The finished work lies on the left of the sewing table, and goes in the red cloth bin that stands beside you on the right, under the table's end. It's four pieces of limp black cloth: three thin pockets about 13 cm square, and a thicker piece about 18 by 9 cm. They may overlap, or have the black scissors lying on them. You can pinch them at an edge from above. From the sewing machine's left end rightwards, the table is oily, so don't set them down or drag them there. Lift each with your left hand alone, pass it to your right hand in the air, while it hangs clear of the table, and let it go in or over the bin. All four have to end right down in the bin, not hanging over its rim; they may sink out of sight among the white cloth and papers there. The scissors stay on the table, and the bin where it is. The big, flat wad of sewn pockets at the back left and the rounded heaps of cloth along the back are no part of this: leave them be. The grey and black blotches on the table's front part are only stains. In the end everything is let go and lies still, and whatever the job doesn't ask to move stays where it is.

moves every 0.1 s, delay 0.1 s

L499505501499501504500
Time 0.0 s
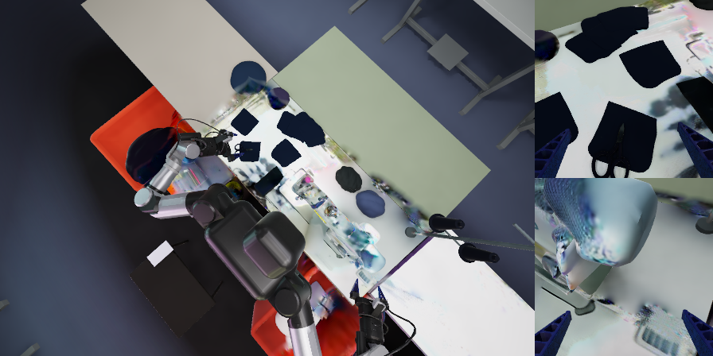C581 R620787172525557578595501469104e545709116 L466788340577558527534499406103e384736264

L498509501498502508500
L496515501498504513500
L495520501497505517500e499483531
L494523502496506520500e503480540
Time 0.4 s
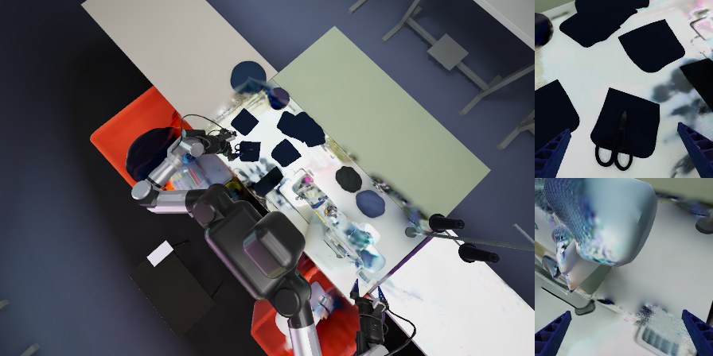C581 R620787172525557578595501469104e545709116 L465793341568570523530501405103e384730272

L495524503496507521500
L494525503495507522500
L493526503495507522500
L493526504496507522500
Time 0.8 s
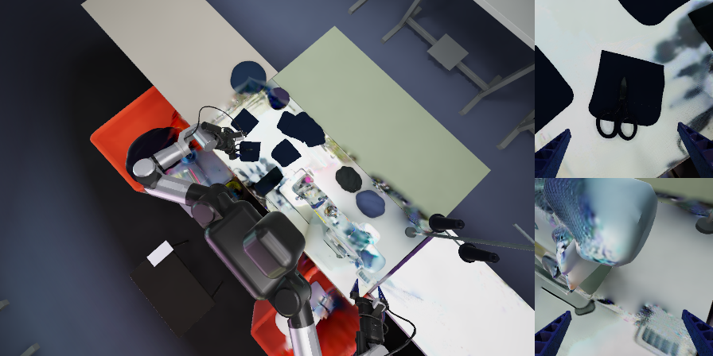C581 R620787172525557578595501469104e545709116 L462804342544589512520503402103e388721291

L492526503496506522500
L493522503496506520500
L494519503496505517500
L495511504498502510500
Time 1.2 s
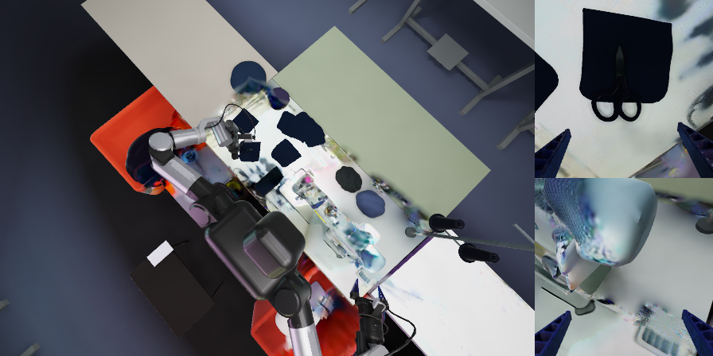C581 R620787172525557578595501469104e545709116 L460814343516599503511501401103e401711311

L494508505499502508500
L496510502499502510500
L500508502499502507500
L502505502499502504500
